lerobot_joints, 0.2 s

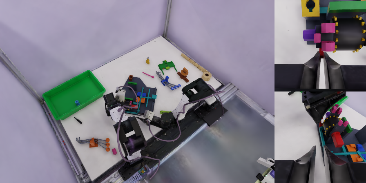R joints 81 123 48 74 50 -19, 205 129 83, 86 51 -4, 50 -80 32, 16. L joints -11 86 46 -16 22 31, 320 196 59, 42 -46 -78, -74 -67 -1, 8. Camera -167 411 1055, 45 -33 -83, -60 -80 0
{"right_j1.pos": 81.0, "right_j2.pos": 123.4, "right_j3.pos": 48.3, "right_j4.pos": 73.6, "right_j5.pos": 50.3, "right_j6.pos": -18.7, "right_grip.pos": 19, "left_j1.pos": -11.4, "left_j2.pos": 86.2, "left_j3.pos": 46.0, "left_j4.pos": -16.3, "left_j5.pos": 21.6, "left_j6.pos": 30.8, "left_grip.pos": 9}

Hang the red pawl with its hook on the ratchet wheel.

{"right_j1.pos": 81.0, "right_j2.pos": 123.4, "right_j3.pos": 48.3, "right_j4.pos": 73.6, "right_j5.pos": 50.3, "right_j6.pos": -18.7, "right_grip.pos": 18, "left_j1.pos": -11.4, "left_j2.pos": 86.2, "left_j3.pos": 46.0, "left_j4.pos": -16.3, "left_j5.pos": 21.6, "left_j6.pos": 30.8, "left_grip.pos": 24}
